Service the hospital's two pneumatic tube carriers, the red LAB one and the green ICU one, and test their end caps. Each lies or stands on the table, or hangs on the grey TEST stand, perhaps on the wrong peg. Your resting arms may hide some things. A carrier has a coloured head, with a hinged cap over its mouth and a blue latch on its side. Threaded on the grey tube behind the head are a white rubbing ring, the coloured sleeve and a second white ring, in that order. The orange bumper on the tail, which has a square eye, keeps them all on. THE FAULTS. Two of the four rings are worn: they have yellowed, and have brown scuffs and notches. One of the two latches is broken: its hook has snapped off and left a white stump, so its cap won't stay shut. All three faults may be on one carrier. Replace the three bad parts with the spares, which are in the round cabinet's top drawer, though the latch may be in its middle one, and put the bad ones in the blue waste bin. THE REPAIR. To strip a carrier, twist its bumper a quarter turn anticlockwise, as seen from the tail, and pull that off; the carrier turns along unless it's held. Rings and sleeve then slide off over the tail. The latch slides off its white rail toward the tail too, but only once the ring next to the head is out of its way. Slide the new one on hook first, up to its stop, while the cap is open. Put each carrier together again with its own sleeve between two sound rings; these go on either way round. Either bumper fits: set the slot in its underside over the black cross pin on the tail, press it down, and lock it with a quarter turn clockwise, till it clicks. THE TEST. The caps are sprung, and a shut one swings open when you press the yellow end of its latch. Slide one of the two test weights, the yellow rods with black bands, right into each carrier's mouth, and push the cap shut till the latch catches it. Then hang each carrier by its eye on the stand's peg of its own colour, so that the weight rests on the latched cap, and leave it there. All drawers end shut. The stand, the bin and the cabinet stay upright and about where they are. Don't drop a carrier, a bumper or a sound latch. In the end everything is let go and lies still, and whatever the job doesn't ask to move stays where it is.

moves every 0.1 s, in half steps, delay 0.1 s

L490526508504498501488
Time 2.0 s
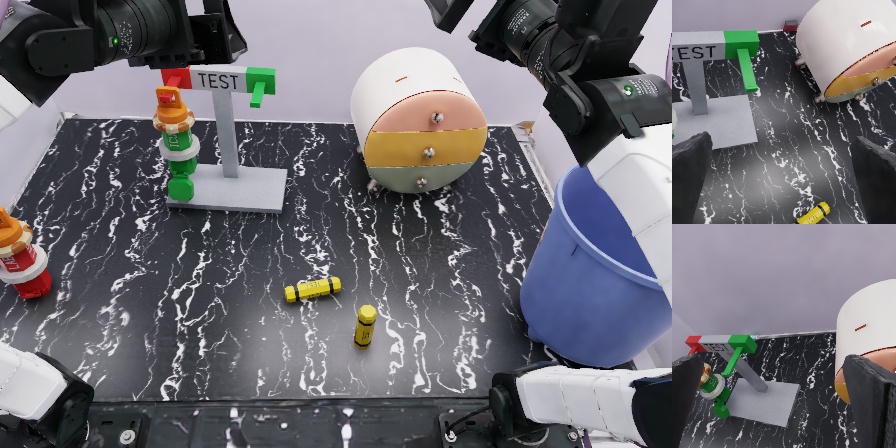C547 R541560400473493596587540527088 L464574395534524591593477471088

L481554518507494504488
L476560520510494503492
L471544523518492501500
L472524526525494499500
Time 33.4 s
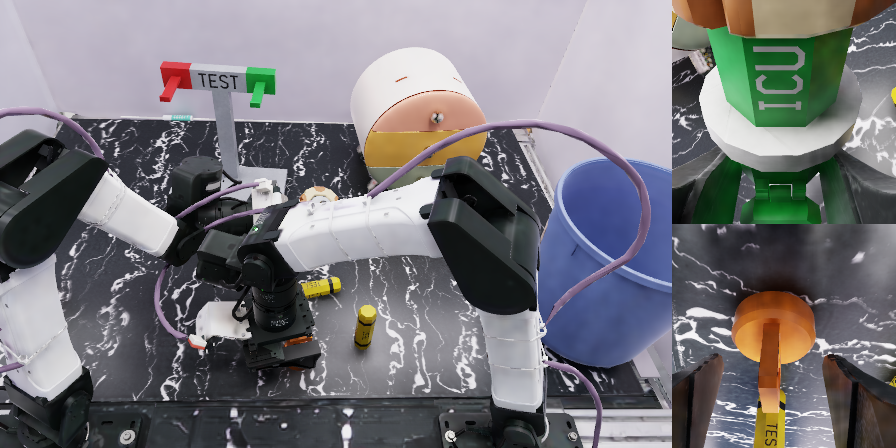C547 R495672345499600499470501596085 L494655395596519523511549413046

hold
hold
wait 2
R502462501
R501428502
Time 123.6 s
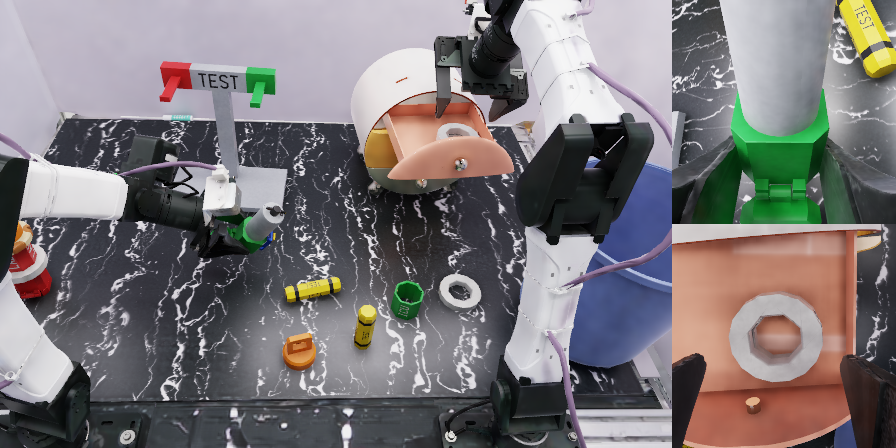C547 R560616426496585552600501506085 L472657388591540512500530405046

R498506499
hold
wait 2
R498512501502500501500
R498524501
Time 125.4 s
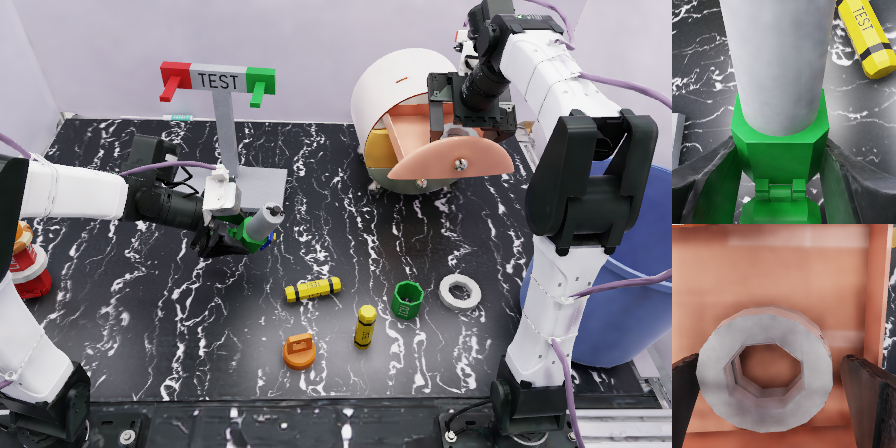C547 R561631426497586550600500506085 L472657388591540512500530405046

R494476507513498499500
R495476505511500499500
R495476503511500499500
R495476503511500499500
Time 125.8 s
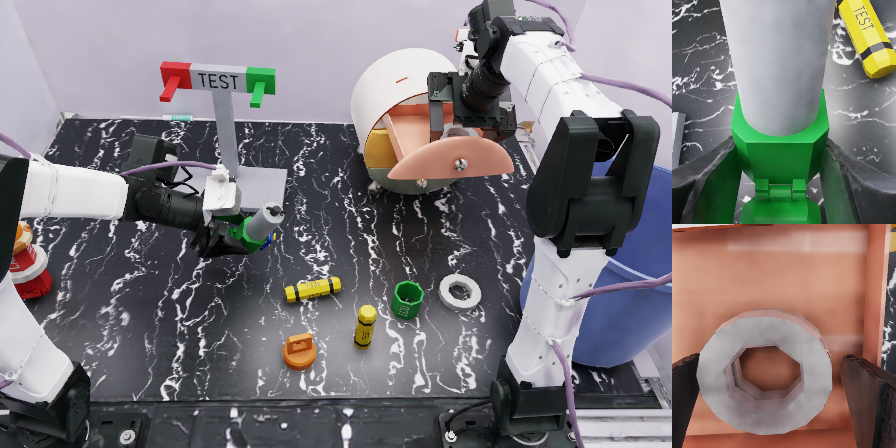C547 R561631426497586551600500506085 L472657389591540512500530405046

R496478501510500501500
R496480501508500500500
R496488501
R496498501
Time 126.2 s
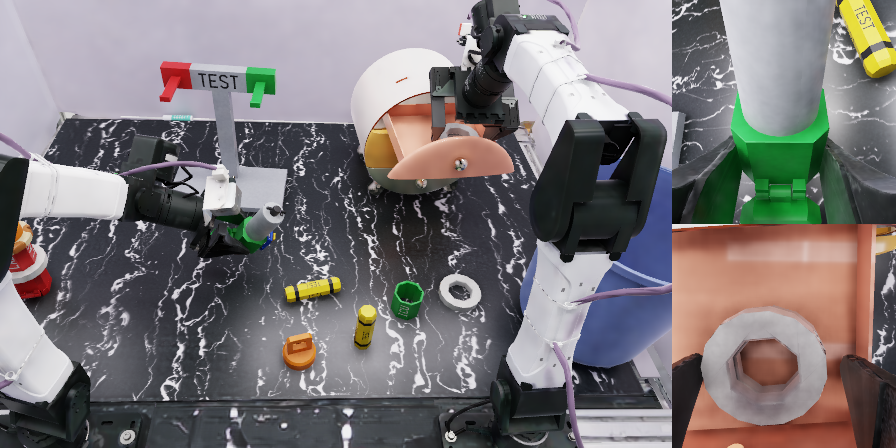C547 R561627427497583555600499506085 L472657389591540512500530405046

R496506501
R496506499
R498506499
R499506498
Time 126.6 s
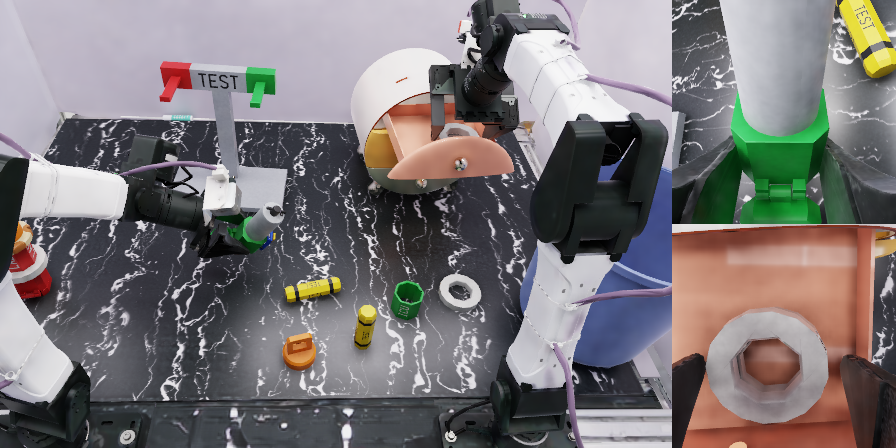C547 R561627427497583556600499506085 L472657389591540512500530405046

R501506498
R500506500
hold
hold
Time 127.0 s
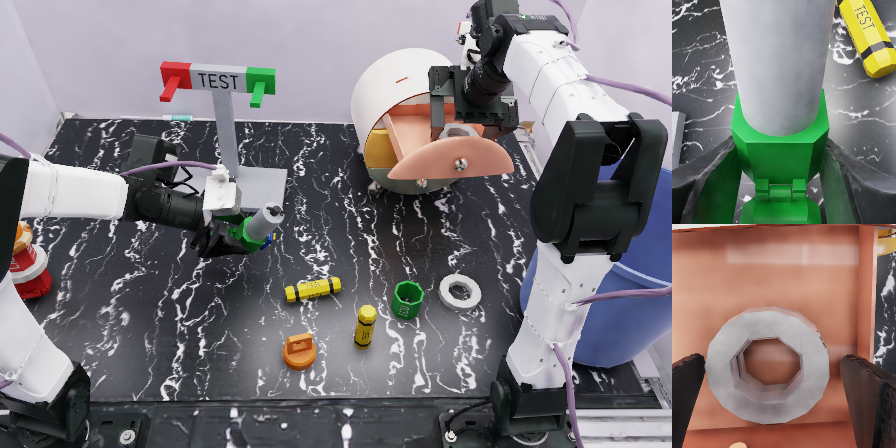C547 R561628427497583555600499506085 L472657389591540512500530405046

hold
R500502500498500499460
R500502500498500499460
R500502500498500499460
R500502500498500499460
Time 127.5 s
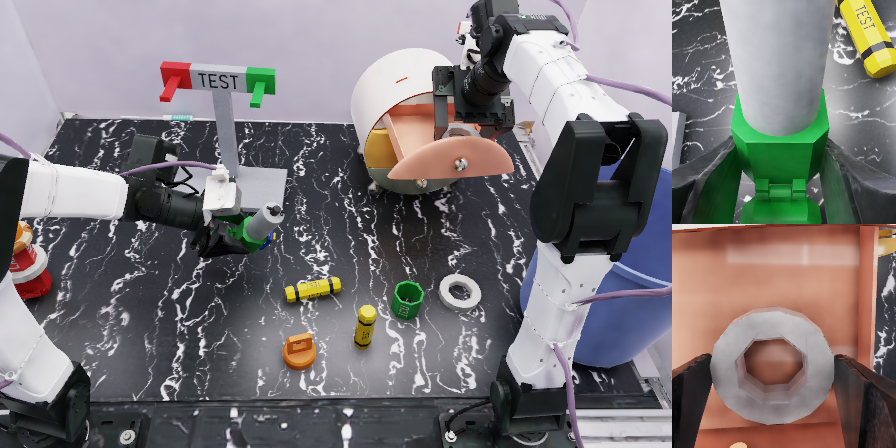C547 R561628427497583555600499506072 L472657389591540513500530405046

R500502500498500499460
R500502500498500499460
hold
hold
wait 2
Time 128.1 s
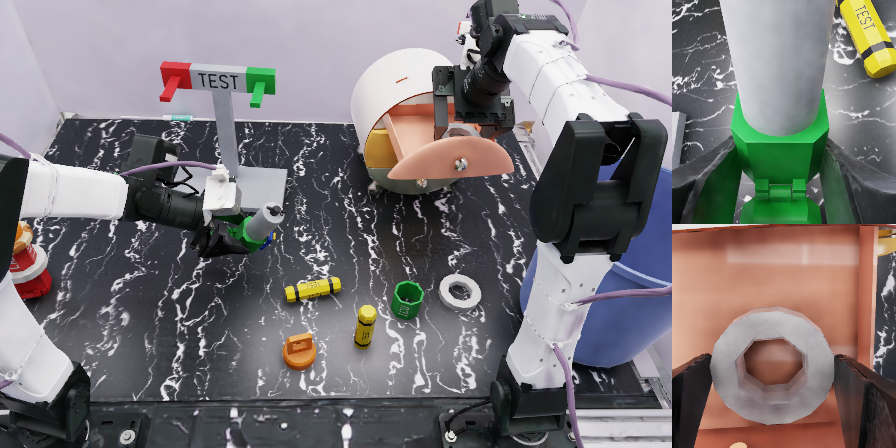C547 R561628427497583555600499506073 L472657389591540513500530405046

hold
hold
hold
R500472500
R500444500
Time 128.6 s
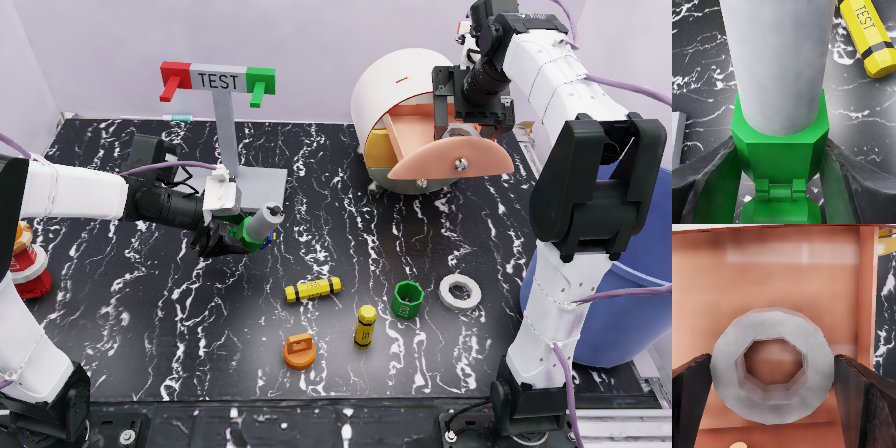C547 R561627427497584554600499506073 L472657389591540513500530405046

R500418500
R500408494
R495422482498496501490
R487442473494490500490
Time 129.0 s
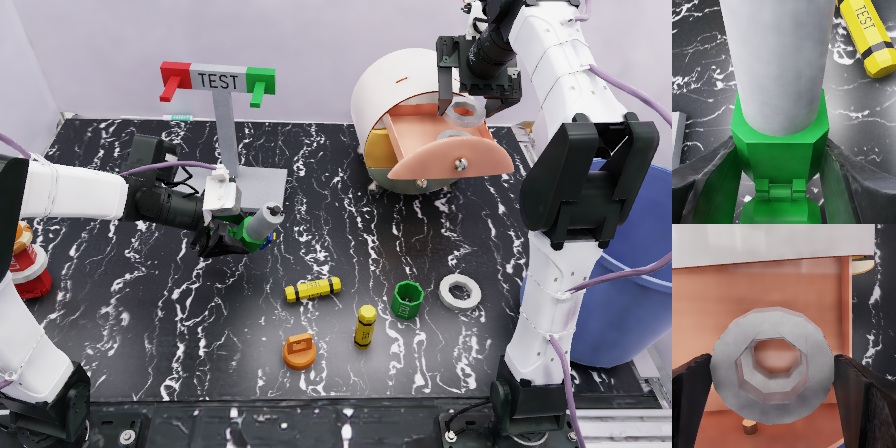C547 R560612430497581559600499506073 L472657389591540513500530405046

R447470459496470501490
R408484450500448500490
R374492438508428502490
R357476432519418505490
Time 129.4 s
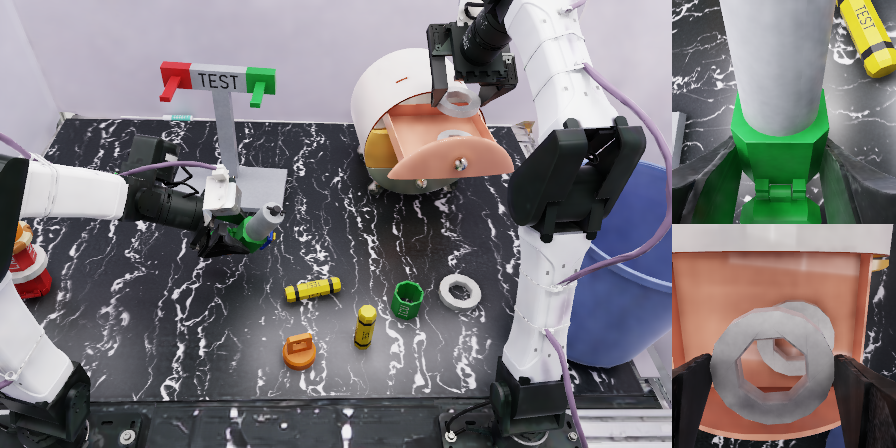C547 R550613424489584553597498523073 L472657389591540513500530405046

R358458434532414511490
R361452441542414514490
R363466440543414516490
R362480437543414516490
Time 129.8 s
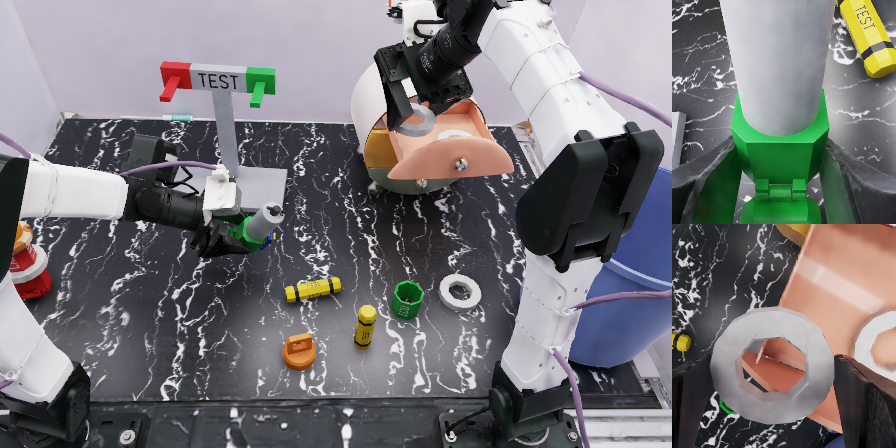C547 R530612412466579550580497559073 L472657389591540513500530405046

R365488434543416518490
R368490431544416520490
R374492424545416525490
R377494419545418527490
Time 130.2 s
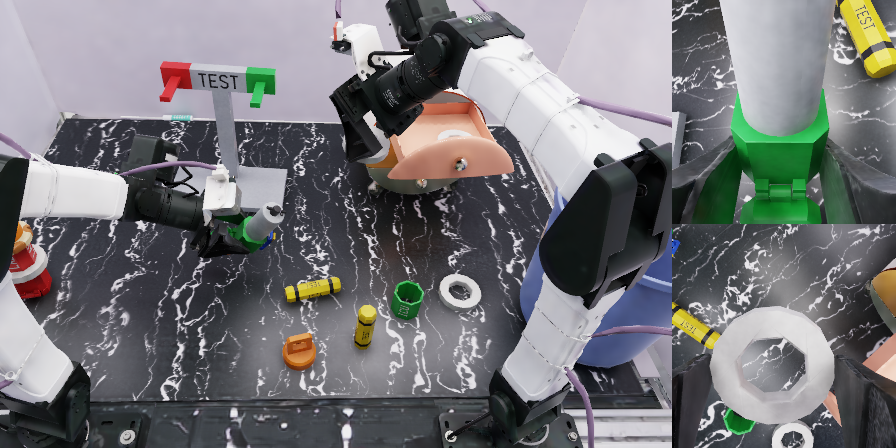C547 R511617399444572540551492585073 L472657389591540513500530405046

R383498412544420529490
R386500409544420529490
R403500413542428530490
R416496421540436530490
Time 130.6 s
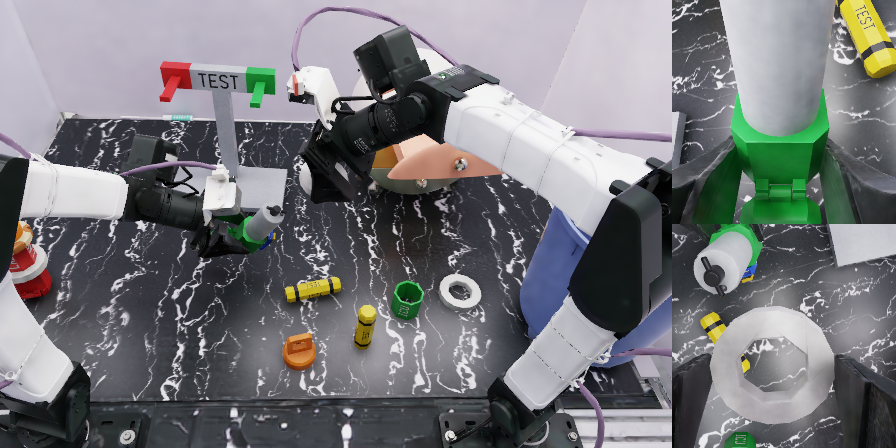C547 R496624385427564525518483597073 L472657389591540513500530405046

R435494449532452527490
R447494473527466524490
R458498495519478522490
R466506503514486518490
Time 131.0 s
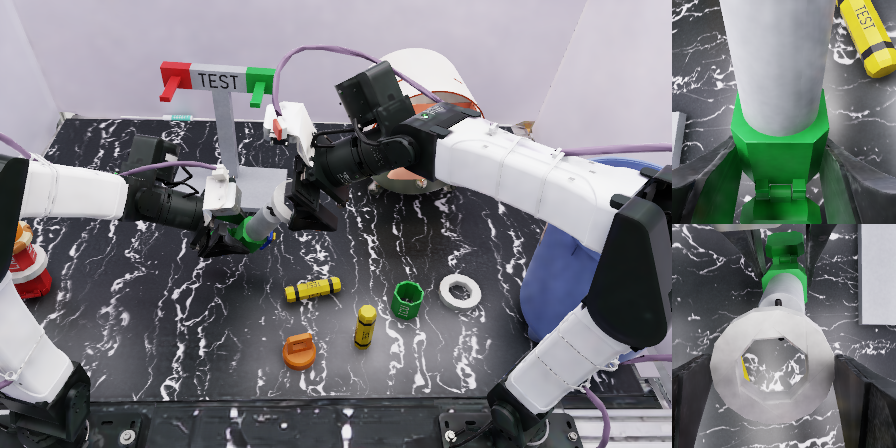C547 R488627379419557517503474597072 L472657389591540513500530405046

R475504501510490515490
R480504499508490510490
R487500494506490510490
R489500493504492507490
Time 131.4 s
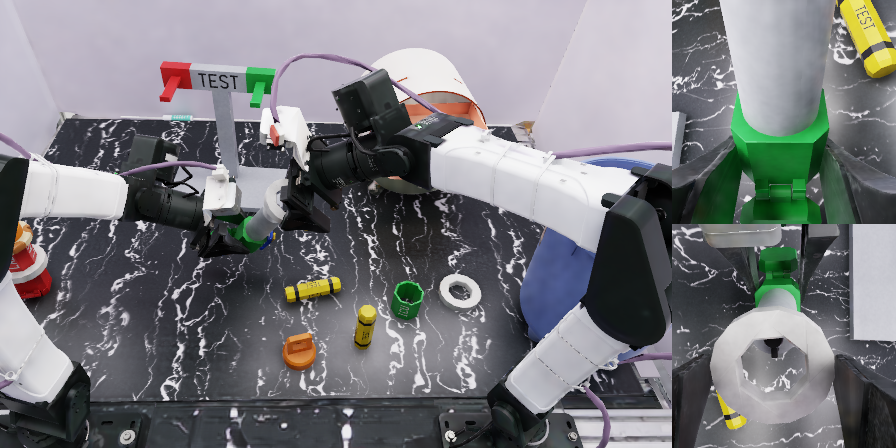C547 R486627380418554518502471596072 L472657389591540513500530405046

R491500493502492507490
R492502492502492507490
R494500492502492507490
R495500495501494504490
